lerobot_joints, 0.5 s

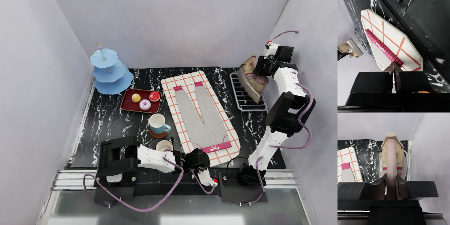R joints -18 119 105 -26 -15 -10, 539 -450 175, 79 1 -61, -1 -100 -2, 26. L joints -84 104 52 4 -16 73, 119 -112 43, 34 -62 -71, -35 62 -70, 0. Camera -124 33 850, 51 2 -86, 0 -100 -3
{"right_j1.pos": -17.9, "right_j2.pos": 118.6, "right_j3.pos": 104.6, "right_j4.pos": -26.4, "right_j5.pos": -14.9, "right_j6.pos": -10.0, "right_grip.pos": 28, "left_j1.pos": -83.6, "left_j2.pos": 103.7, "left_j3.pos": 51.6, "left_j4.pos": 4.1, "left_j5.pos": -15.7, "left_j6.pos": 73.5, "left_grip.pos": 0}

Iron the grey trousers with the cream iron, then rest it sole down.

{"right_j1.pos": -17.7, "right_j2.pos": 120.0, "right_j3.pos": 94.2, "right_j4.pos": -14.7, "right_j5.pos": -14.0, "right_j6.pos": -9.9, "right_grip.pos": 0, "left_j1.pos": -83.7, "left_j2.pos": 103.8, "left_j3.pos": 51.9, "left_j4.pos": 2.8, "left_j5.pos": -15.2, "left_j6.pos": 73.1, "left_grip.pos": 0}
